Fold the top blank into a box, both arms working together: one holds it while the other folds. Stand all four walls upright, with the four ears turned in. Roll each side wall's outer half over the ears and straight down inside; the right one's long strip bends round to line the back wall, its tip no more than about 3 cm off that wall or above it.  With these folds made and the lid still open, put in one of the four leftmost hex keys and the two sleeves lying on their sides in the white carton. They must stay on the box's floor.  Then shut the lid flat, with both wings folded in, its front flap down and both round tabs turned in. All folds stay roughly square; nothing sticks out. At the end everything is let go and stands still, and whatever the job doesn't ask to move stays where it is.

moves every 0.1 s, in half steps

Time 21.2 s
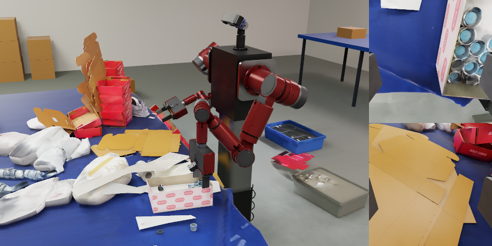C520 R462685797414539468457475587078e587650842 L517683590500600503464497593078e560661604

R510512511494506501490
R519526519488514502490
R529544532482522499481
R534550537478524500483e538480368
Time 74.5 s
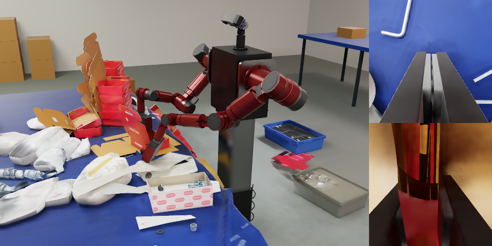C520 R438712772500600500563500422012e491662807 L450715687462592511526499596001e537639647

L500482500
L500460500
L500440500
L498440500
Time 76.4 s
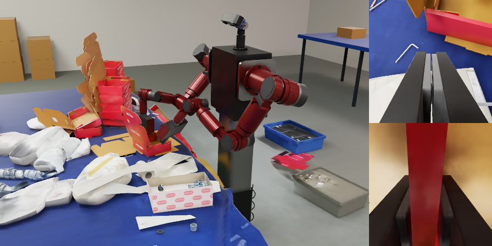C520 R443711762500600501561500421012e492662801 L472688706455579541566498575001e551660639

R527500451 L534508598512532510500
R525500453498502500500 L517510594510532513500
R519504465 L492514574508526511500
R512508476 L474518555505518507500e496486537
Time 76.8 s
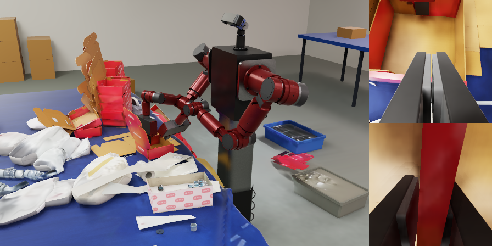C520 R447712754500600500560500420012e495662796 L473690725459572556581500559001e553660644

R506506489 L482510525503508504500e503492532
R504502497 L497500509
hold
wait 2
L491520507500504500500
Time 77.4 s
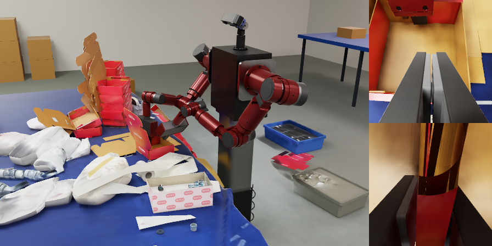C520 R448712753500600500560500420012e495662795 L472692727460571558582500557001e553659647

L480540515502506500500
L471556519502506500500
Re500498498 L482536511e485484506
L480538511500506502500
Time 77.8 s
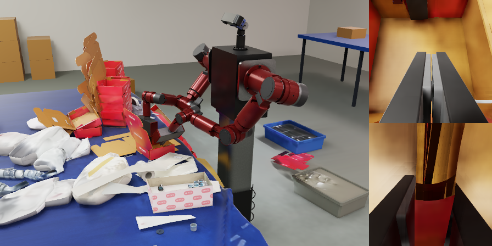C520 R448712753500600500560500420012e495662795 L467702731463570561585499553001e550656648

Re498498498 L483532511e480480503
Re498498500 L496506501e487488492
L489520506
Re500498498 L489522506e482480503
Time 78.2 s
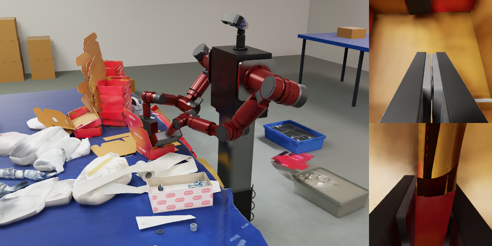C520 R448712753500600500560500420012e495662795 L464706732463570562586499552001e546652649

L487524510500504500500
L488520504
L496502501
L500500500500500500520
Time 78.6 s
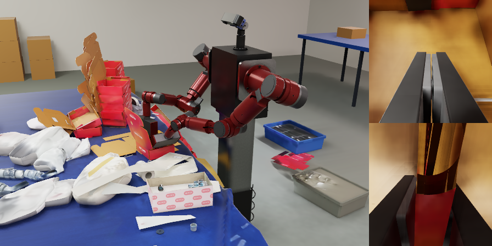C520 R448712753500600500560500420012e495662795 L463709733464570562587500550006e544649650

L500500500500500500520
L500500500500500500508
hold
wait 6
L514466488
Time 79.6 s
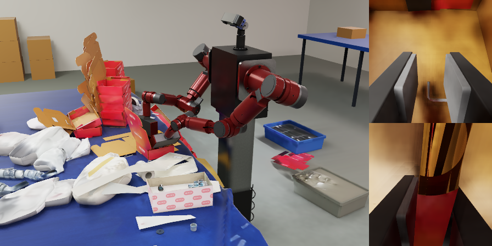C520 R448712753500600500560500420012e495662795 L464707733464570562587499550020e544650649

L528434475498500498500
L540422449495498497500
L544406432495498497500e531540465
L539428403493494495509e529536467
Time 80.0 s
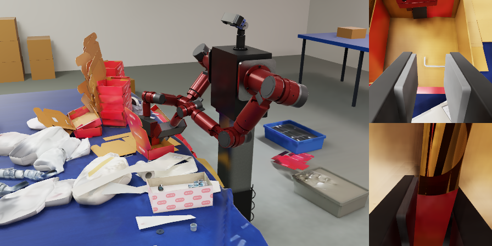C520 R448712753500600500560500420012e495662795 L472690720466573559586499551023e549657640

L536446381493488491509
L532454371488488490510
L530456370488488490507
L521464365488488490507e501500453
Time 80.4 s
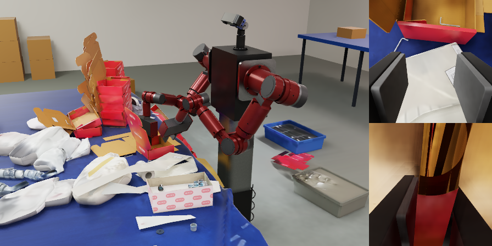C520 R448712753500600500560500420012e495662795 L480680692468581549581496559038e550660628

L515474364486488488506e496494452
L501488364486486488506
L489498358482484487500
L489500356481484485505
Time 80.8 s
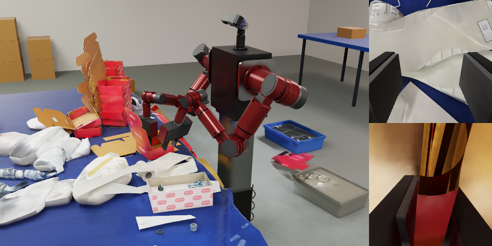C520 R448712753500600500560500420012e495662795 L481678662473589535574496567047e548656616

L487500356484484486500
L489502354482484487505
L489502354481484485500e490456427
L488518360484486486500e499462429
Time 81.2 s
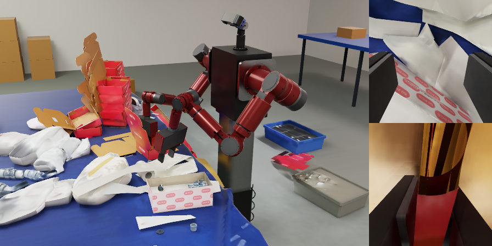C520 R448712753500600500560500420012e495662795 L479680631480596521565497576053e547649603

L488536362482486487500
L495546389486488488500
L495546416491490491500
L499526456495494495500
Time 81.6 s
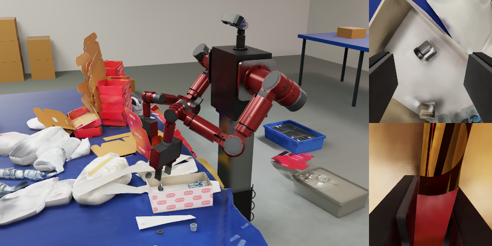C520 R448712753500600500560500420012e495662795 L477688610486598511559499581053e548645595

L500506488
hold
hold
L498500498500522500500
L495500497500546500500
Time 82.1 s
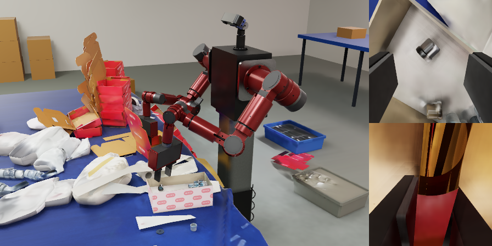C520 R448712753500600500560500420012e495662795 L477689610488598513569499572053e547643593

L495500493498562500495
L493500491498576500495
L492498489500578500495
L493498491500578500495
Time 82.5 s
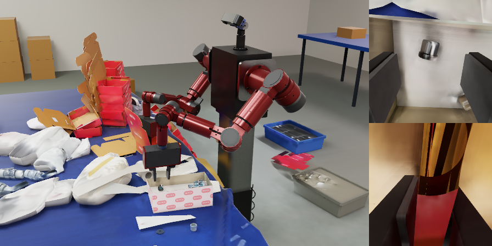C520 R448712753500600500560500420012e495662795 L475689608497598517598499521047e543636591

L493516497498556500495
L494534503498536500495
L499548506500518500495
L500552510500502500495
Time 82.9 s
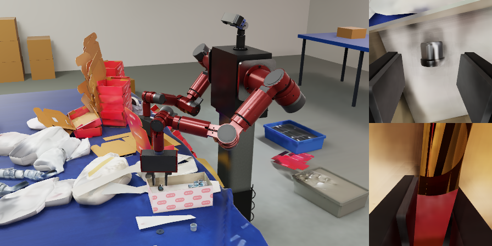C520 R448712753500600500560500420012e495662795 L474697609500599517600500498040e541633592

L504546510500500498495
L503534508502500498495
L501516504
L500504500
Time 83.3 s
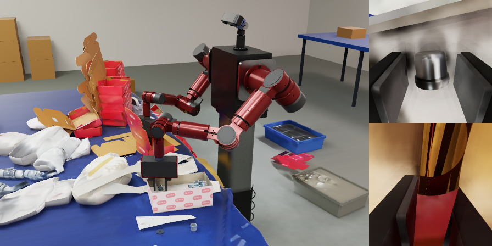C520 R448712753500600500560500420012e495662795 L475703610501599517600499498036e541635594

hold
hold
hold
L500500502500500500493
L500500500498500500493
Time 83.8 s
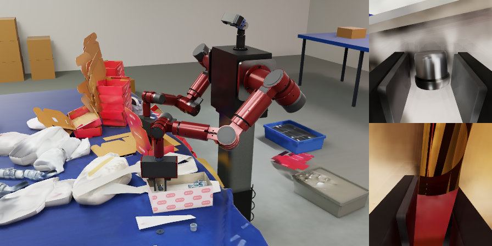C520 R448712753500600500560500420012e495662795 L474703610501599517600499498031e541635594

L500500500500500500486
L500500502500500500486
L500500500500500500487
L500500500500500500488
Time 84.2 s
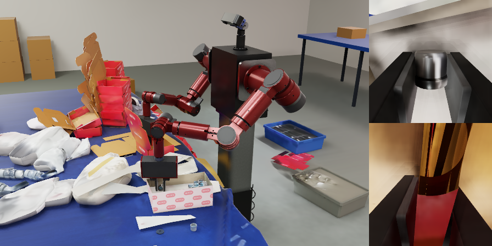C520 R448712753500600500560500420012e495662795 L474703610501599517600499498021e541635594

L500500500500500500493
L500500500500500500493
L499478496500500500493
L501458492
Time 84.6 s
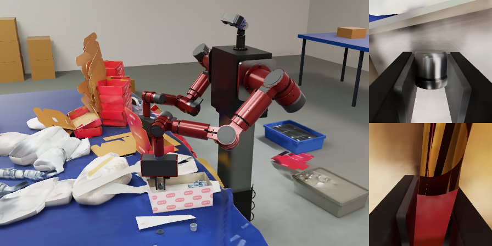C520 R448712753500600500560500420012e495662795 L475700610502599517600499498021e541634593

L500422498
L501394506502498502490
L503410558509494505490
L507436608513490506490
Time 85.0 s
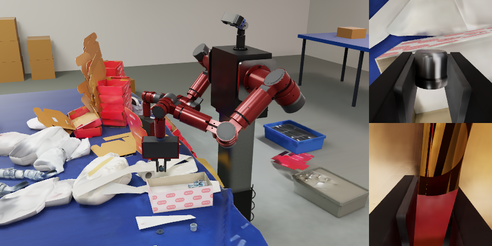C520 R448712753500600500560500420012e495662795 L476681618499598521600500502021e540632593

L511460630517488505490
L512472640519486505490
L515490643523486504490e504542538
L515500645525484506490e511548541
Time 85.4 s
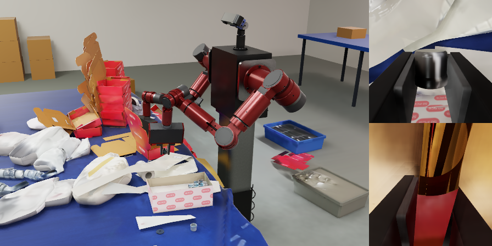C520 R448712753500600500560500420012e495662795 L478676648491593536599503515021e540640601

L516506641523482504490
L517506645525482504490
L515506647527484506490
L513508646525484506490
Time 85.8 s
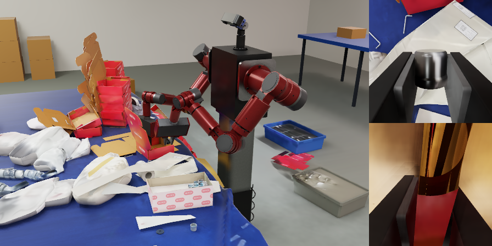C520 R448712753500600500560500420012e495662795 L480677679481584550595504530021e544651615

L494524641521486503490
L477538635519488503490
L470546632518486501490
L467548633516486501490
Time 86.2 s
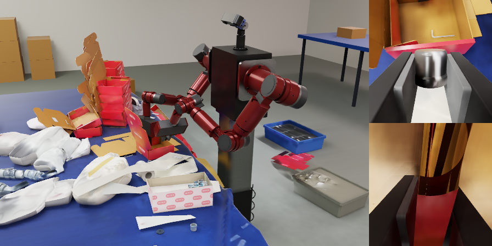C520 R448712753500600500560500420012e495662795 L474685708472576559591502542021e547656632

L466552619514490502490
L467554609514492502490
L470568578508496501490
L474580553
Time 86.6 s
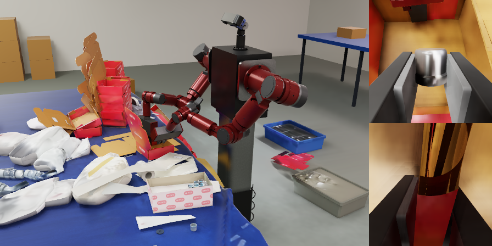C520 R448712753500600500560500420012e495662795 L466700728468570563589500546021e547653646

L477572534
L482556527500500500490
L490528516
L499504504
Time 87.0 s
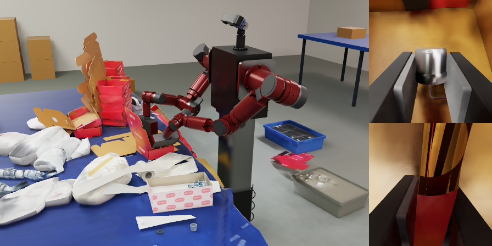C520 R448712753500600500560500420012e495662795 L463709733468570563589500546021e543647652

L500500500500500500514
L500500500500500500511
hold
hold
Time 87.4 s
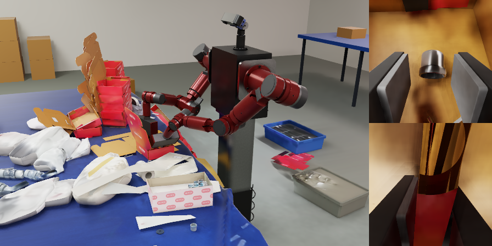C520 R448712753500600500560500420012e495662795 L463709733468570563589500546032e544647652

hold
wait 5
L512468486
L526438472
L539424449498498498500
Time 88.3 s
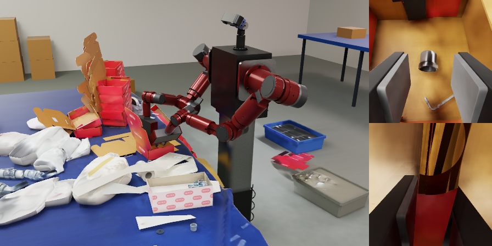C520 R448712753500600500560500420012e495662795 L467699728468571563589499546032e547653647

L543406437495496497500
L540430407489494494500
L534448385485492494500
L531456378485490492506
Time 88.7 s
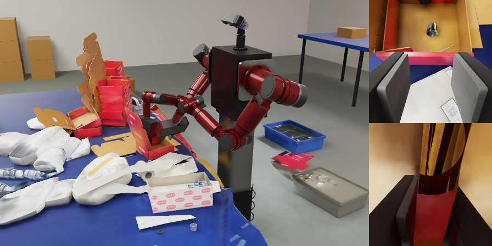C520 R448712753500600500560500420012e495662795 L476685707469578554586499551034e549658635

L531456378485488492506
L530460374483488493505e502504461
L528470372482490491500e500498462
L522484373484488490505
